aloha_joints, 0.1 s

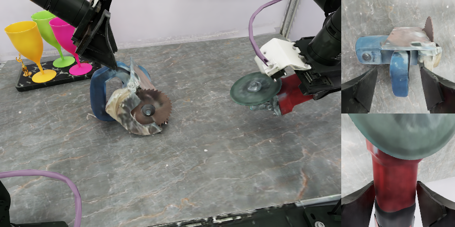R joints 14 64 53 -60 -2 -86, 234 -273 151, 30 13 -95, 93 17 31, 62. L joints -13 98 86 -59 44 65, 339 134 191, 8 -73 -68, -100 -9 -1, 70. Camera -144 24 441, 73 -2 -68, -6 -100 -4
[-0.227, 1.704, 1.494, -1.037, 0.764, 1.139, 0.80, 0.245, 1.119, 0.922, -1.054, -0.041, -1.497, 0.71]

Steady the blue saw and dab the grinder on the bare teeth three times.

[-0.334, 1.713, 1.641, -1.171, 0.664, 0.972, 0.80, 0.114, 1.084, 0.903, -1.113, -0.119, -1.728, 0.24]
